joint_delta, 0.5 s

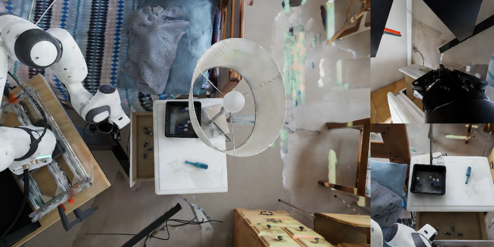R joints 32 69 -20 -137 9 174 40, 239 -111 -14, -37 -44 -82, 37 73 -57, 1. Camera 501 -345 1230, 6 9 -99, 84 -54 0

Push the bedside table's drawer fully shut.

R516592460589531566548499
